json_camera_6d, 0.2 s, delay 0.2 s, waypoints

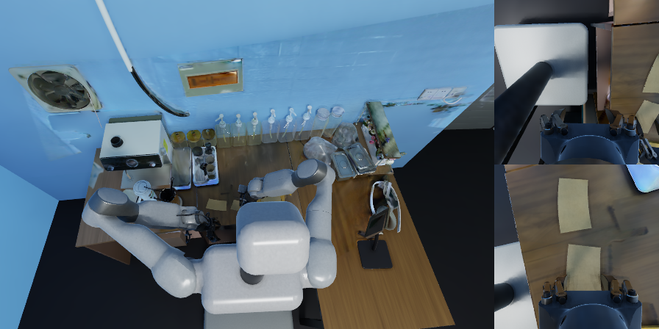R -30 240 1553, -27 43 86, 16 -86 48, 62. L -141 349 1369, 33 44 83, -4 -87 48, 76. Camera 1485, 1 -49 -87
{"right": {"position": [-0.030, 0.240, 1.553], "rotation": [-0.949, -0.269, -0.165, 0.161, -0.863, 0.479], "gripper": 0.062}, "left": {"position": [-0.141, 0.349, 1.369], "rotation": [-0.942, 0.197, 0.271, -0.044, -0.875, 0.482], "gripper": 0.076}}

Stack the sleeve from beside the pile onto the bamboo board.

{"right": {"position": [-0.020, 0.233, 1.540], "rotation": [-0.949, -0.278, -0.151, 0.175, -0.859, 0.482], "gripper": 0.053}, "left": {"position": [-0.141, 0.349, 1.367], "rotation": [-0.943, 0.193, 0.271, -0.041, -0.875, 0.482], "gripper": 0.076}}
